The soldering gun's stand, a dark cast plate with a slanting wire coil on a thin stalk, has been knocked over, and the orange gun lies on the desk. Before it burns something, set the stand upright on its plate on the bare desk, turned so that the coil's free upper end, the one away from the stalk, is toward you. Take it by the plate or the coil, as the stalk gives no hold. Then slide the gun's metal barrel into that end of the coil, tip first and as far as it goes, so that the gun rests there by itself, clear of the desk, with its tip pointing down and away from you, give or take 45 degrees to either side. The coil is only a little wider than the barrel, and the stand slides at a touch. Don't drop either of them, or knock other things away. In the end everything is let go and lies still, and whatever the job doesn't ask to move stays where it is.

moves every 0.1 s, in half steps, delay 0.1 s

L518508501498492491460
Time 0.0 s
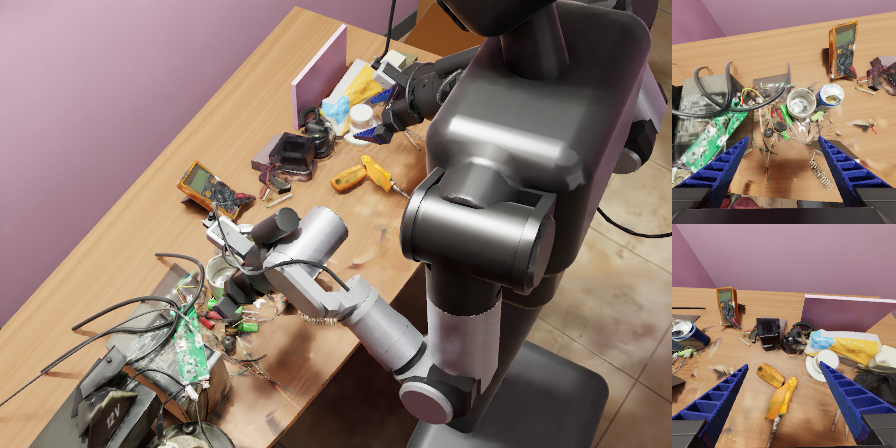C556 R515761494423558528534500594103e628717448 L461761395451581532557502582103e543726342

L539518502499484481460
L563528513499474473461e494502515
L578536511495466465480e491502516
L588544512492466462492
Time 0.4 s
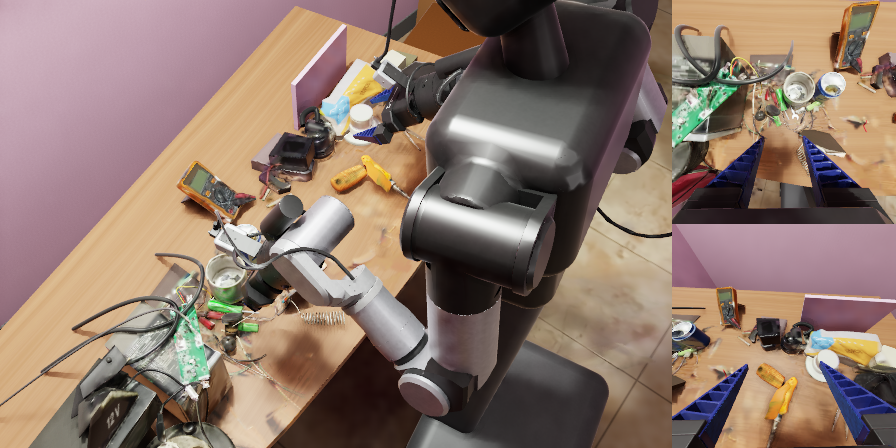C556 R515761494423558528534500594103e628717448 L471766395461589523542495591055e544727345

L592548513491460464500
L594556513491460466500e515502529
L594560511488462468500e515500514
L579560505488474476500
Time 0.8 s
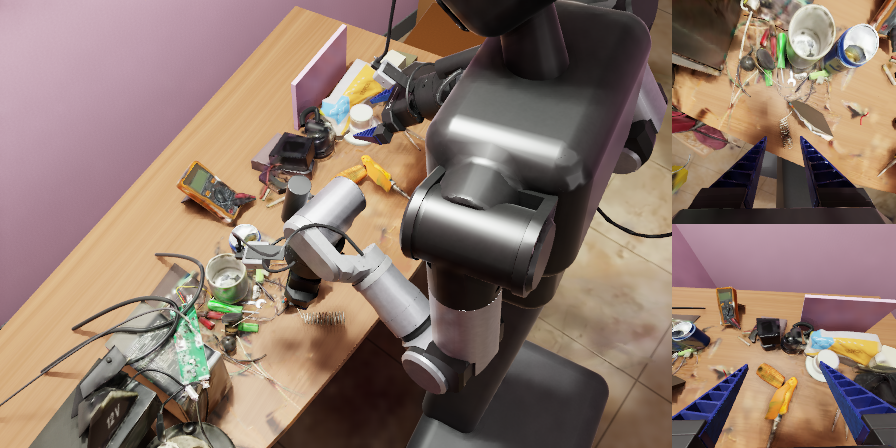C556 R515761494423558528534500594103e628717448 L490776397480598508511494599050e546727353

L569558506491480481500
L541550501492490490500e497500481
L523542500e489500472
L508522500
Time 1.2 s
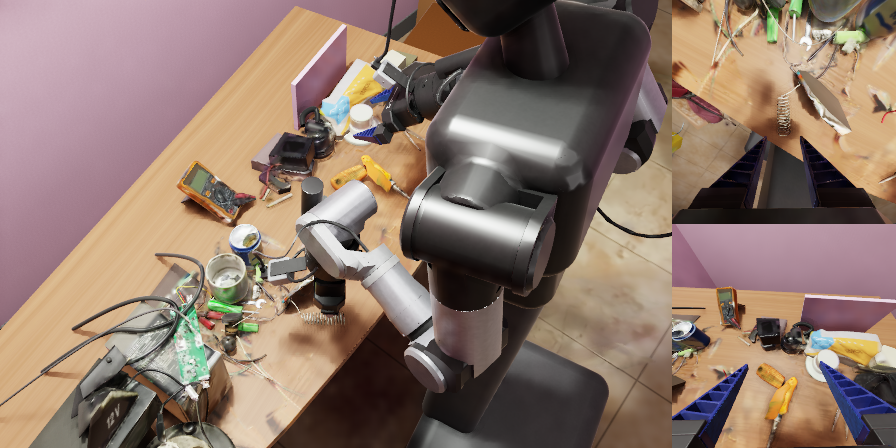C556 R515761494423558528534500594103e628717448 L501787398491600500498500600050e547727352

L504506499
hold
hold
L500518500501500504500
L498534499500502508500
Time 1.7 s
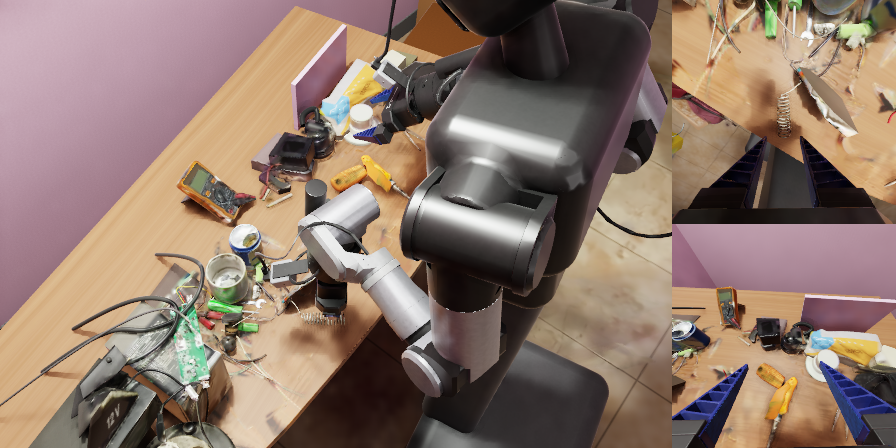C556 R515761494423558528534500594103e628717448 L501790398490599500498500600050e546727350

L501552496e481498472
L498562499e466498472
L494550498
L498536499
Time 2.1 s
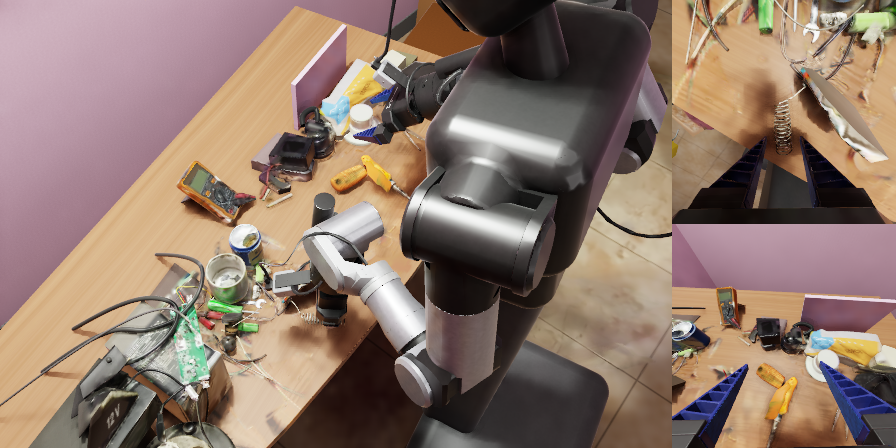C556 R515761494423558528534500594103e628717448 L501800398487599500499500600050e543727346

L498522499e472498482
L498512499e463496477
L496504499
hold
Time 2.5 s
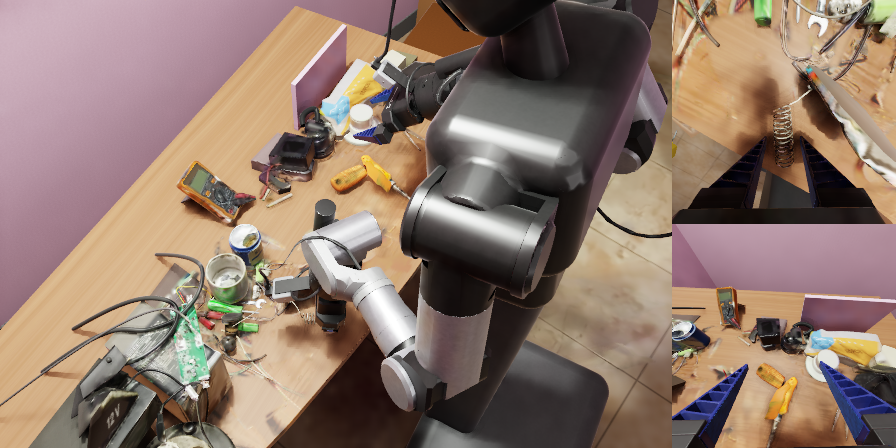C556 R515761494423558528534500594103e628717448 L500804398487599500499500600050e539727343

hold
hold
L499502502500500500494
L499502502500500500494
L499502502500500500488
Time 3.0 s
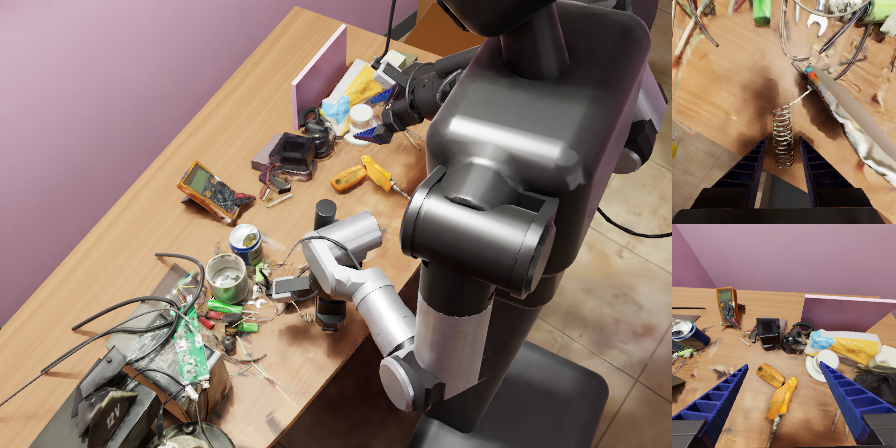C556 R515761494423558528534500594103e628717448 L500804398487599500499500600047e539726343

L500500500500500500488e486498490
L500500500500500500488e486498490
L498500501499502502488
L497490503502500501488
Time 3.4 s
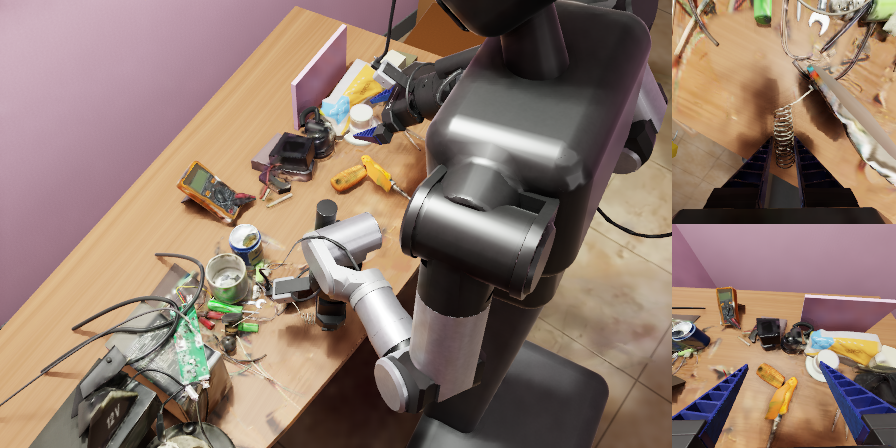C556 R515761494423558528534500594103e628717448 L500804398487599500499500600030e537726342

L496480499500500500488
L490466499501502498494
L485458502501506498494e454492485
L476458504501510496494e440490486
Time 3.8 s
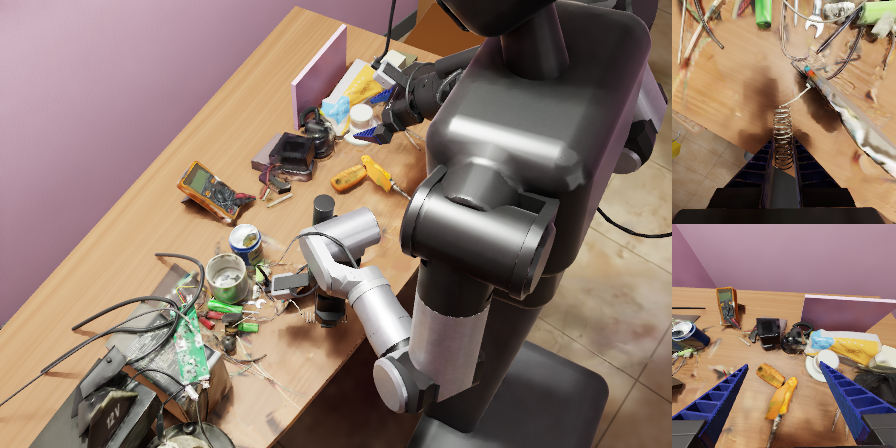C556 R515761494423558528534500594103e628717448 L500800398489599500501500600028e535726342

L474460503500514494504
L471462507500516492500
L469464506501518490500
L470468504499518489500e431480504
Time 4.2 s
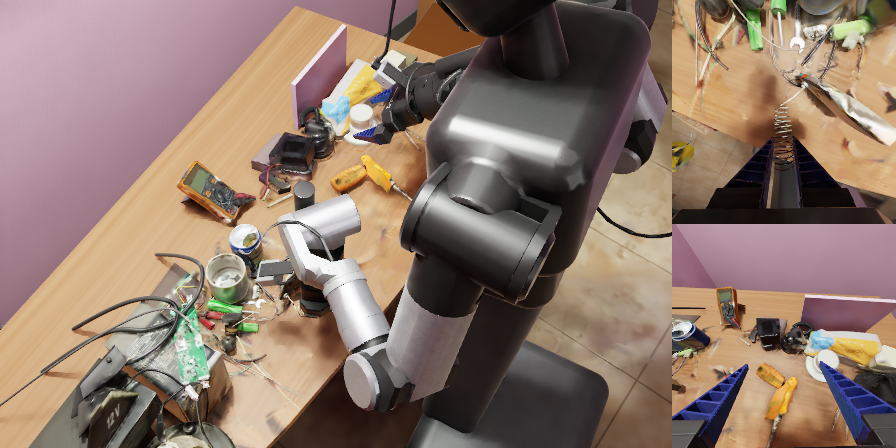C556 R515761494423558528534500594103e628717448 L496792399496600501512499599028e525724342

L470472502496516491500e426476505
L476480504496514493500
L484486504498512493500
L490492499499506498500
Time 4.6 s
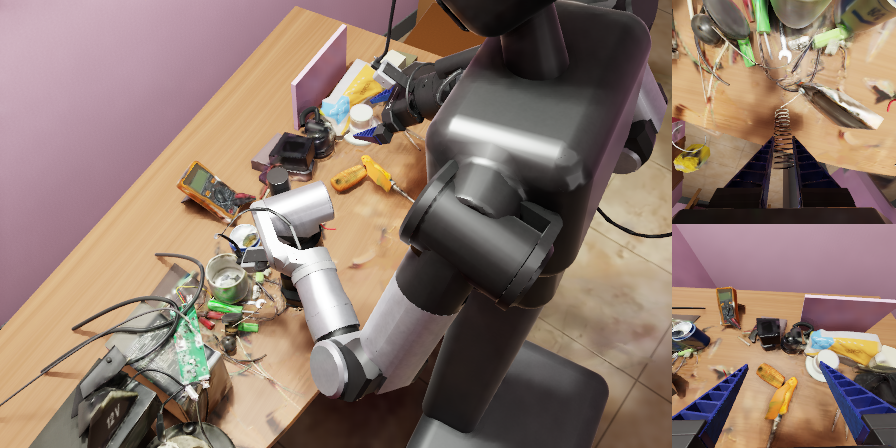C556 R515761494423558528534500594103e628717448 L492787400504600500524499597028e514721343

L493496496e479488494
L495500496e481490493
L497500497
hold
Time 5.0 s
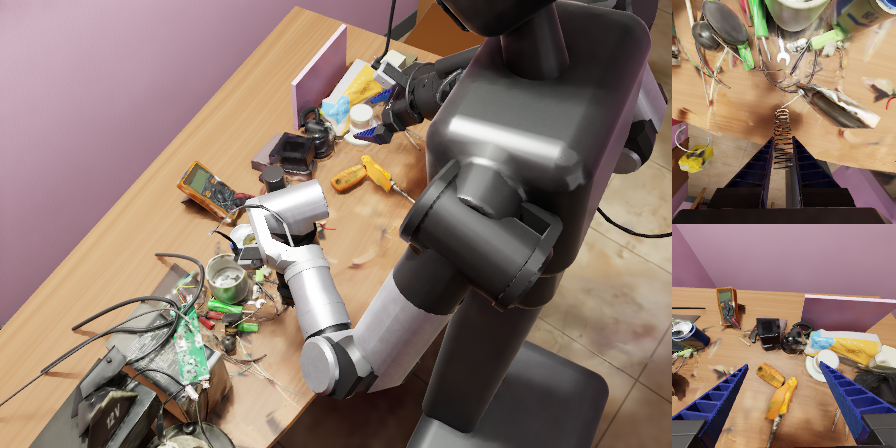C556 R515761494423558528534500594103e628717448 L491787400505600500526499597028e511720343

hold
hold
hold
hold
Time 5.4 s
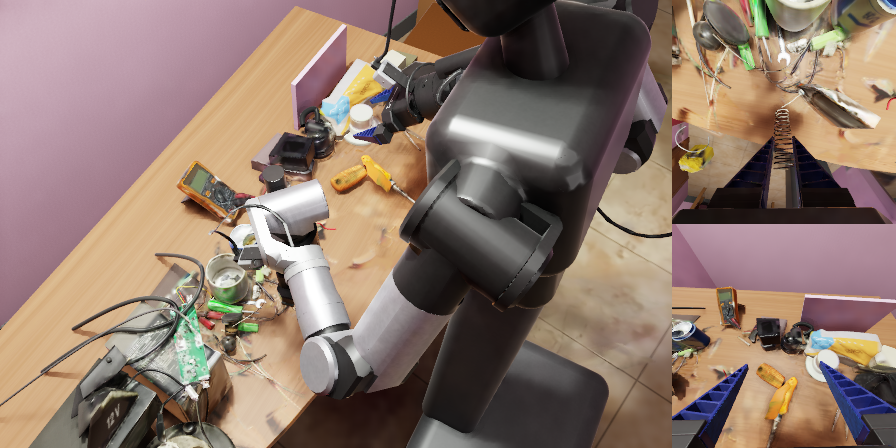C556 R515761494423558528534500594103e628717448 L491787400505600499526499597028e511719343

hold
L498500499500500500490
hold
hold
hold
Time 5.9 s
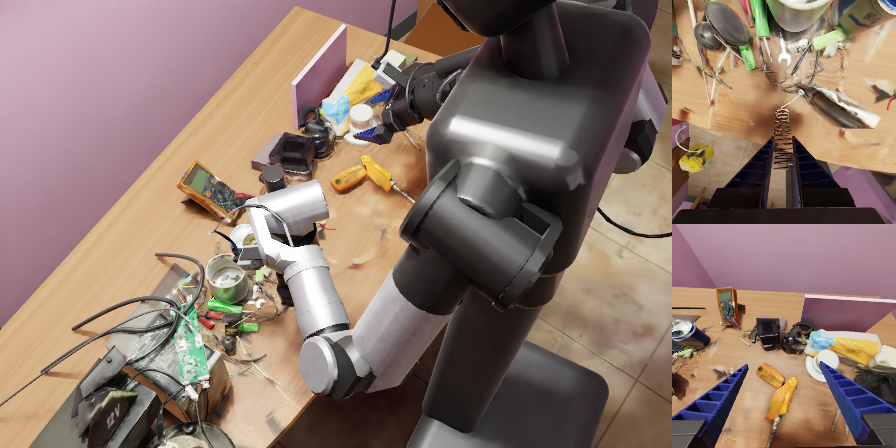C556 R515761494423558528534500594103e628717448 L491787400504600499525500597028e510719343

hold
L499494502497514495490
L501488504496530493490
L499484512494550492490
L496484515493564494490e431460531
L492484521491570495490e429454541
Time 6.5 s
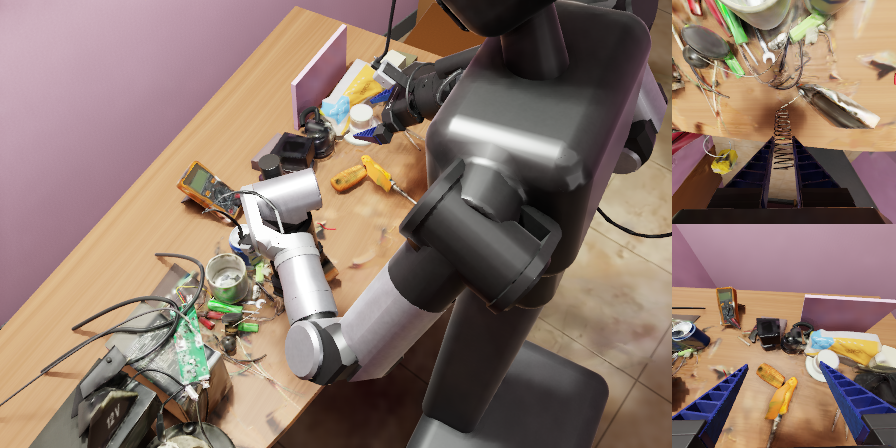C556 R515761494423558528534500594103e628717448 L491784401509599494552500585028e504716348

L488486520487574501490
L493488525487572503490
L495490528486572505490
L492490531485570508490e466460565
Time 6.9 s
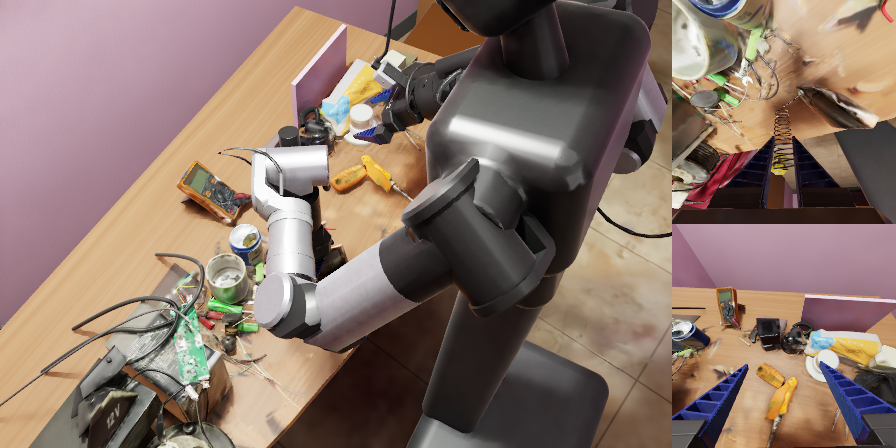C556 R515761494423558528534500594103e628717448 L490782406502598482589506545028e494709359

L491492533485570510490e469456566
L486492536485572517490
L490492537486570519490
L494492538488570522490
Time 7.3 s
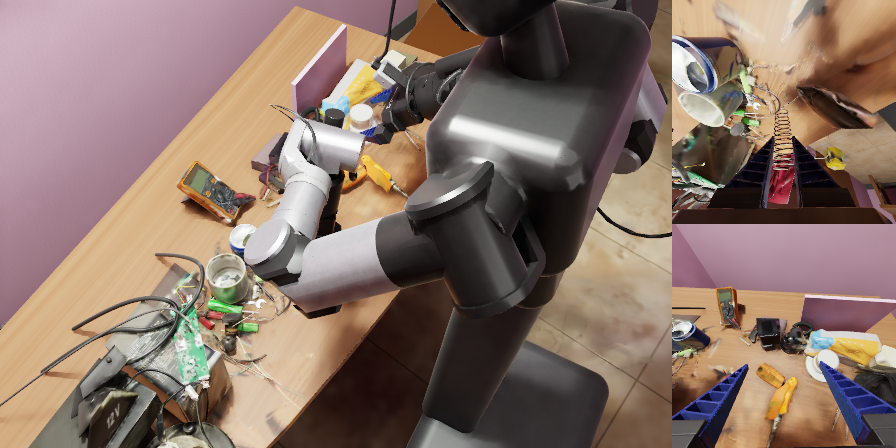C556 R515761494423558528534500594103e628717448 L487780413481595475598517493028e490702372

L493492540491568526490e495468555
L498494545494568529490e497466555
L493492548495568534490
L501494550500564537490
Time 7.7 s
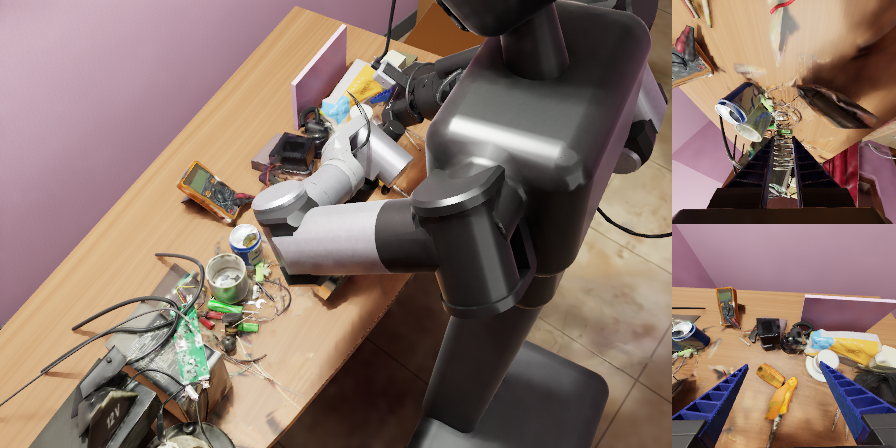C556 R515761494423558528534500594103e628717448 L485779423452587487577534446028e490698382

L503496551505560541490
L509502550511554542490
L511508553518548542490
L509516536511528528490
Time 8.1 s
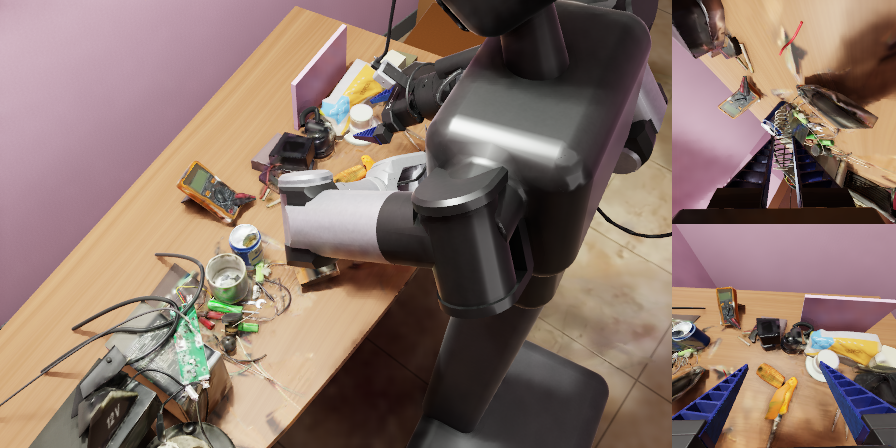C556 R515761494423558528534500594103e628717448 L486779435428567519534557426028e496700388

L506524516505512514490e531542484
L507516512505504505490e524540473
L512516501
L512508509
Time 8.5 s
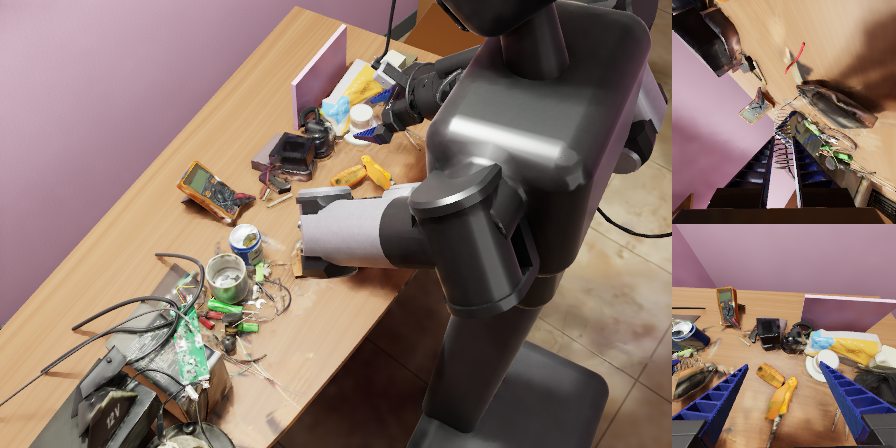C556 R515761494423558528534500594103e628717448 L488782439424559529521563426028e502707387

L516510511e523526485
L516510509e525530478
L514512504
L508508500
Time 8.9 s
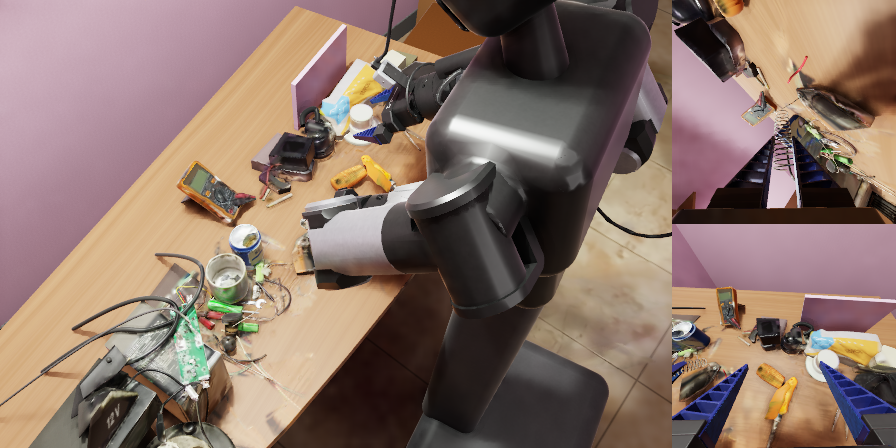C556 R515761494423558528534500594103e628717448 L490783442424558529521564426028e506710385

L503504497
L503504497
L503504497
L503504497
L503504497
L501502496
L501502496
R501504498485508500461 L501504496498500499533
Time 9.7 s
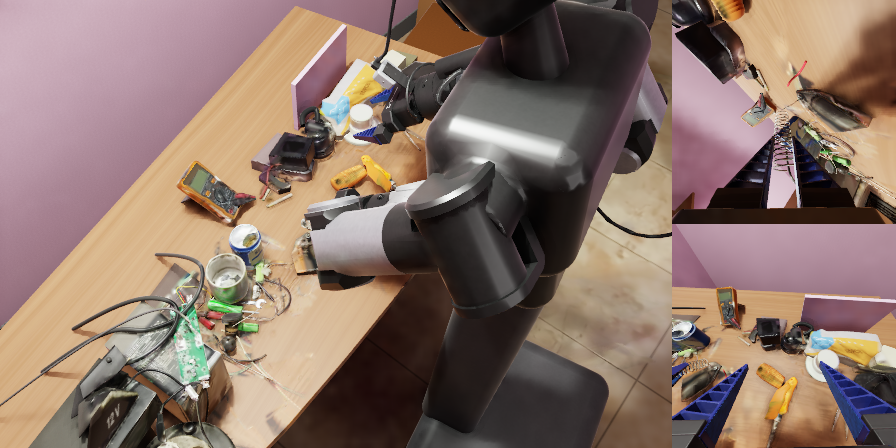C556 R515761494423558528534500594103e627717448 L491784442424559529521564426028e506711385

R501506498473516499461 L503502497498500499533
R500506500459528499476e477514523 L498476485499500502522
R501508498447536498494e472516534 L496452468e476508450
R500510500445538495500 L489440456512492480500e447500413
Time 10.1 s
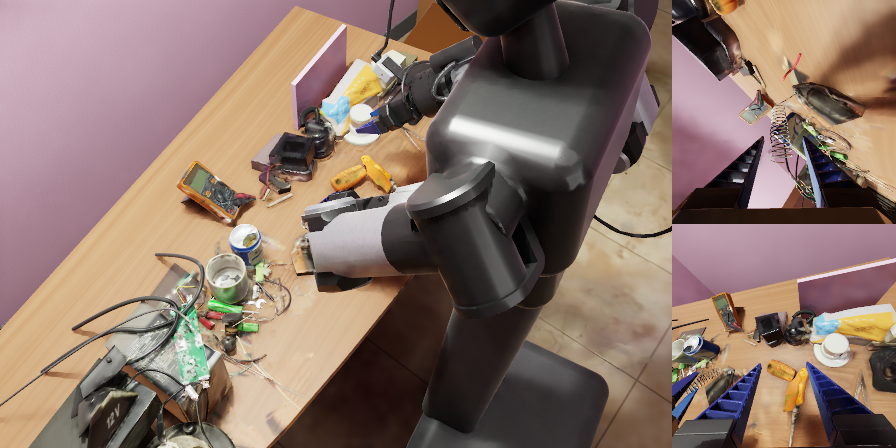C556 R516764493429566523549523584065e623719450 L490781439424559528521563425059e504710382

R498512499443544495500 L488442439524480459500
R499514498444548493500e454518518 L483446456531472448500
R501514498446548492500e461514531 L488462468531468438500
R502518499451548491500 L485466477529462438500
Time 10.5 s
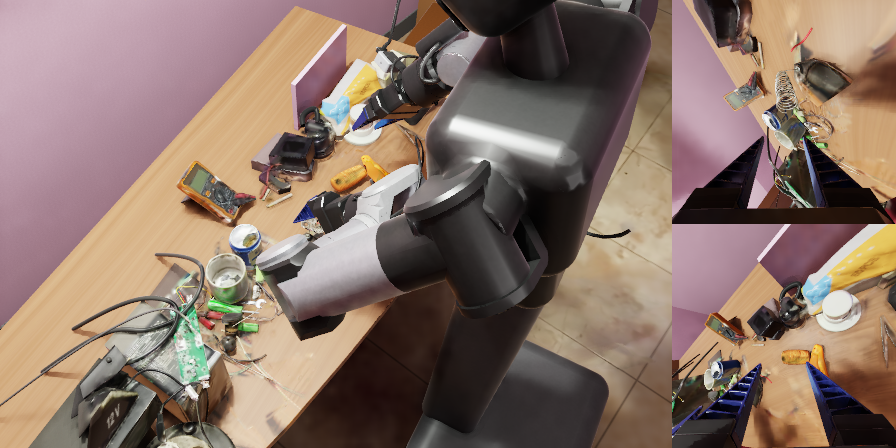C556 R517767492439578515574549546065e613723453 L487772427441576527552562441059e492706363

R501518498451552489500 L484470481525456438500
R499520496452554487500e453510520 L483474487519452439500
R499520498454556485500e463506529 L479476486514452442500
R501524496457556482500 L475478485507448444500
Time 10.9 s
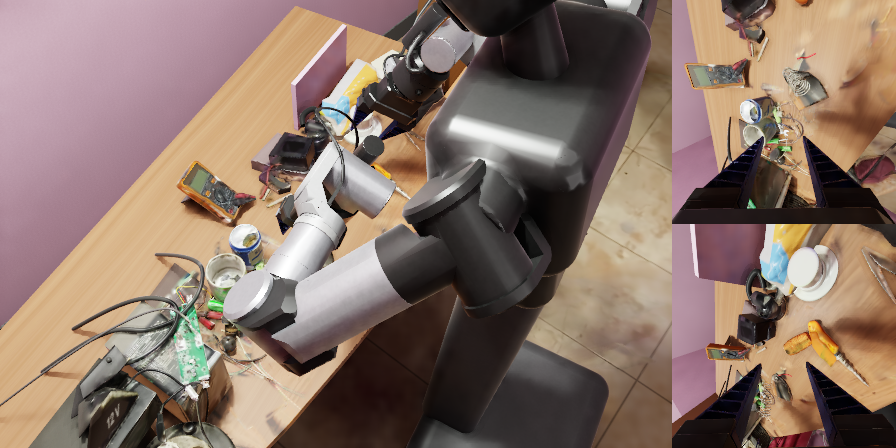C556 R517771491451587506587549493065e603726455 L486767422474593525590533472059e485699347

R497524495459558483500 L474482482501446442500
R496528493462558481500e458502511 L473484486495446443500
R498532493462558479500e467500522 L473486484488446445500
R498538493470550479500 L476488489486452453500e494498531
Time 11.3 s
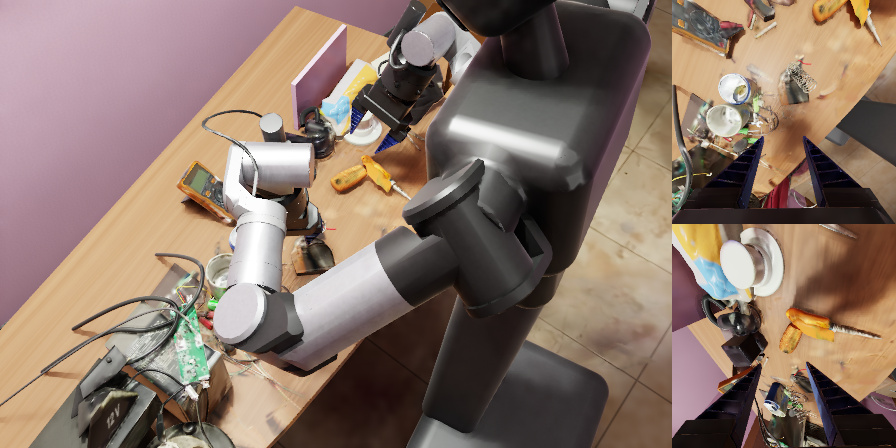C556 R517777490465594497577527443065e594726457 L483764418509598519599489510059e483695344

R496542493476544481500 L478490490484458458500
R492542490486524490500e494498513 L485494494486468469500
R491542494497508497500e511498520 L486494496489478478500
R499528496 L494496500495490488500
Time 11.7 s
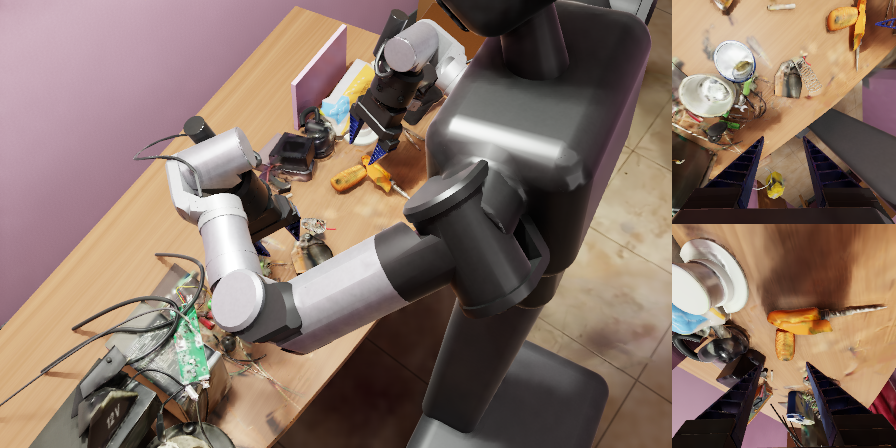C556 R516785489472596492561511422065e589726459 L480763415532594514586465538059e482694349

R503510497 L493498502e493488504
L499498504e494490500
hold
hold
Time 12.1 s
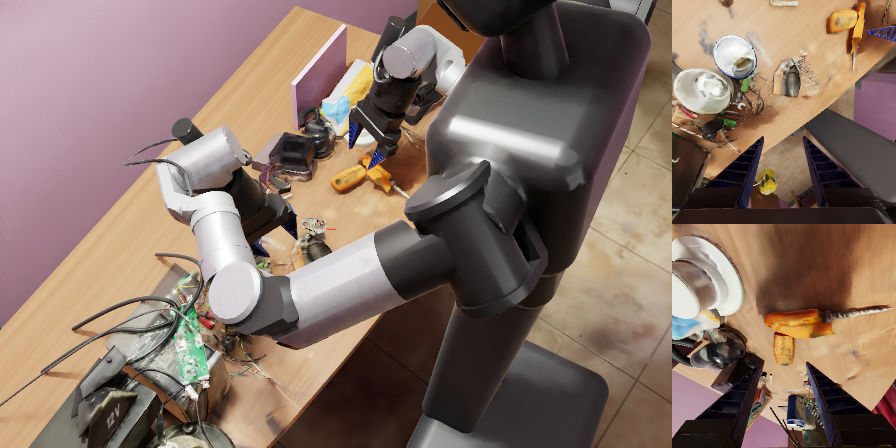C556 R516787488473596492561511422065e590726460 L480763415535593514583463541059e481693351

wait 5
R496514499
R490528497
R487542494e506498522
R482550491e507496529
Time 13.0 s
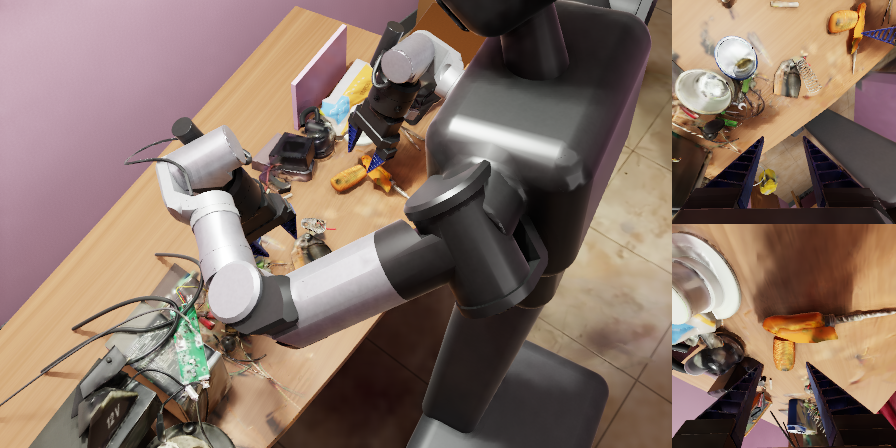C556 R515791488473596492561511421065e590726461 L479763415534593514583463541059e481693351

R489548495
R488540492
R488528497
R491522495e506494533
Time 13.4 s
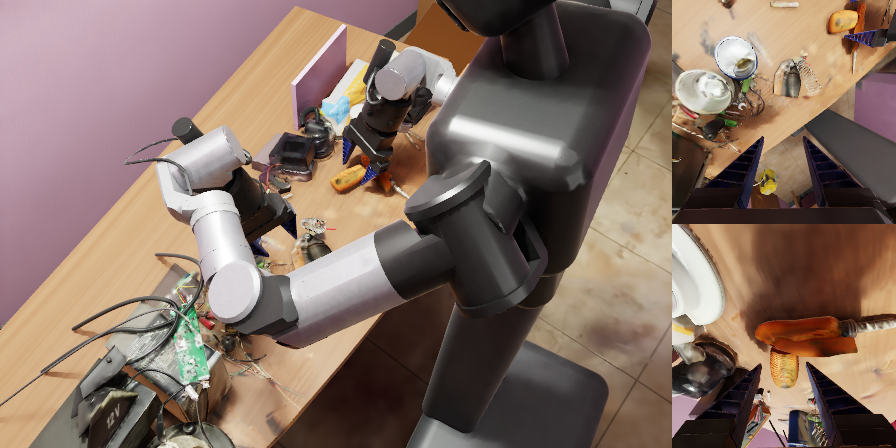C556 R512801487473596492561511421065e590726464 L479763415534593514583463541059e481693351

R492510498e510494532
R502504501
R496498499
hold
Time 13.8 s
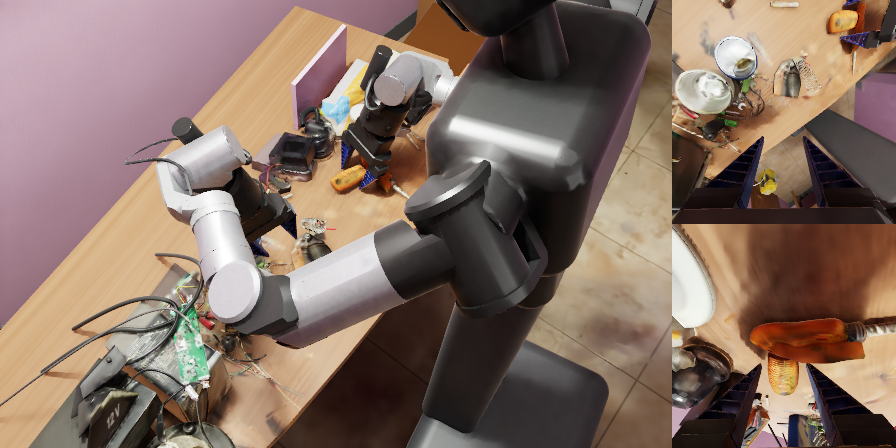C556 R511803487473596492561510422065e591725468 L479763416534593514583463541059e481693351

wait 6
R500500500500500500460
R500500500500500500460
R500500500500500500460
R500500500500500500460
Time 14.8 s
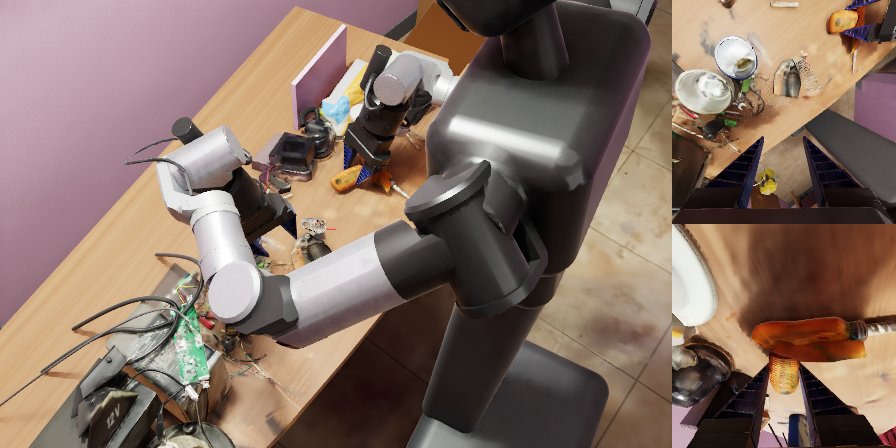C556 R511803487473596492561511422041e591725468 L479763416534593514583463541059e481693351

R500500500500500500460
R500500500500500500460
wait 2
R502474494
R501448488
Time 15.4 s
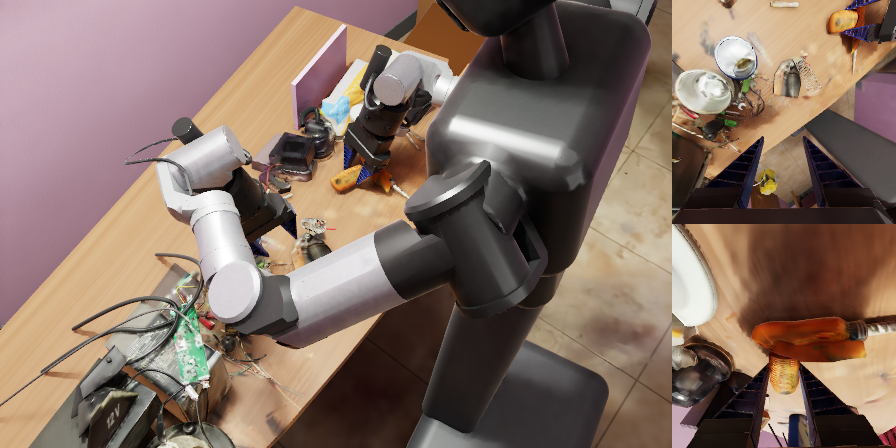C556 R511802487473596492561510422041e592725468 L479763416534593514583463541059e481693351

R501424465499492504490
R506410441498484506490e535494524
R508414425497466512490e543488541
R513426423496448515490
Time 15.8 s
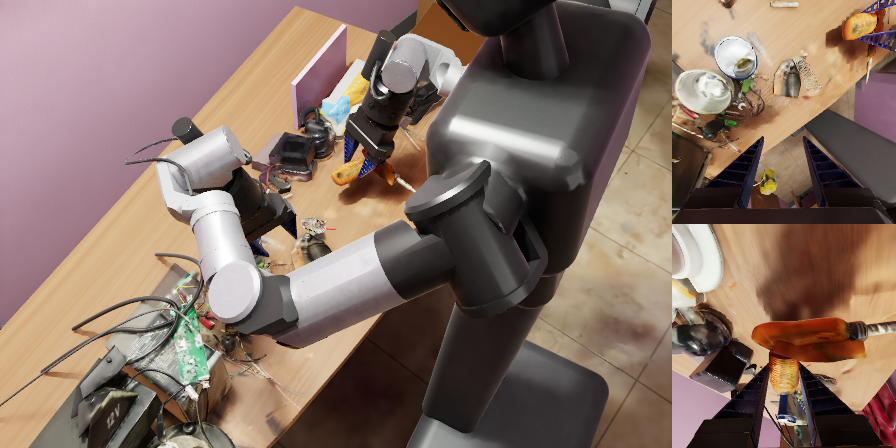C556 R512786478471595488568511427041e596725470 L479763416534593514583463541059e481693351

R513438421495444519490
R510446424498444524490
R512454425496444528490e533486524
R512456427496444530490e531486525
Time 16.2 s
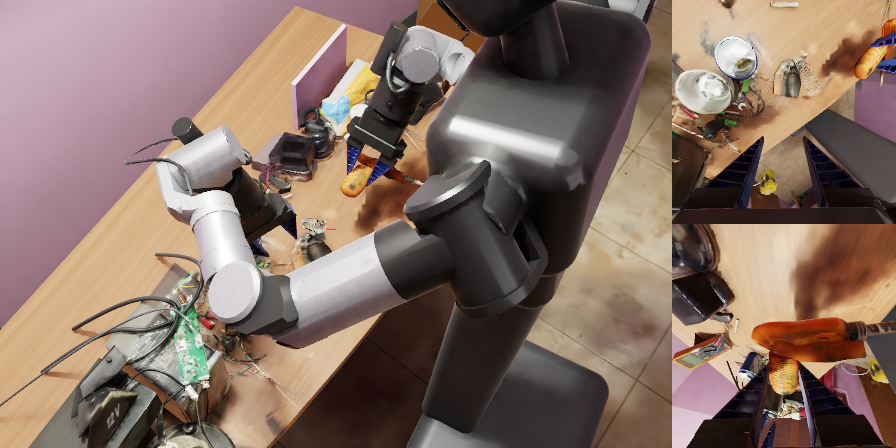C556 R514773461464589471589523461041e602723474 L479763416534593514583463541059e481693351

R513462429499444533490
R511464428501446535490
R513468429500448537490
R511468428500448539490
